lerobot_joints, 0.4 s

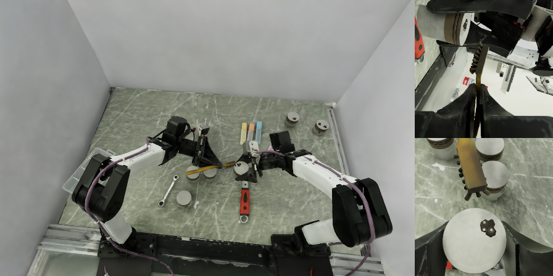R joints 16 84 43 -17 -64 -56, 244 -90 108, -2 93 -36, 100 2 1, 55. L joints -28 100 58 3 66 -65, 241 -15 176, -16 -96 -24, 14 -27 95, 6. Camera -109 26 901, 53 0 -85, -1 -100 0
{"right_j1.pos": 15.9, "right_j2.pos": 84.0, "right_j3.pos": 42.8, "right_j4.pos": -16.8, "right_j5.pos": -64.3, "right_j6.pos": -55.6, "right_grip.pos": 62, "left_j1.pos": -28.3, "left_j2.pos": 99.8, "left_j3.pos": 57.5, "left_j4.pos": 3.3, "left_j5.pos": 66.2, "left_j6.pos": -64.5, "left_grip.pos": 7}

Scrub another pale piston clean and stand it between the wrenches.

{"right_j1.pos": 15.9, "right_j2.pos": 84.0, "right_j3.pos": 42.8, "right_j4.pos": -16.8, "right_j5.pos": -64.3, "right_j6.pos": -55.6, "right_grip.pos": 16, "left_j1.pos": -30.6, "left_j2.pos": 112.8, "left_j3.pos": 65.1, "left_j4.pos": 13.4, "left_j5.pos": 73.2, "left_j6.pos": -70.6, "left_grip.pos": 0}
